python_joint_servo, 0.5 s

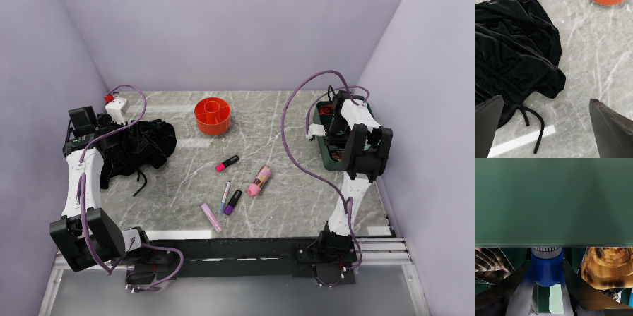R joints -10 123 99 -66 7 -101, 405 -425 66, -2 -10 -99, 100 2 -3, 27. L joints 18 73 62 -35 33 20, 332 335 217, 73 -33 -60, -32 -94 12, 86. Camera -175 11 956, 50 -2 -86, -1 -100 2
right.servo_j([-0.176, 2.153, 1.723, -1.153, 0.121, -1.754])
right.gripper.move(0.027)
left.servo_j([0.318, 1.268, 1.084, -0.617, 0.584, 0.354])
left.gripper.move(0.086)

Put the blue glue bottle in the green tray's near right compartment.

right.servo_j([-0.176, 2.153, 1.723, -1.153, 0.116, -1.754])
right.gripper.move(0.042)
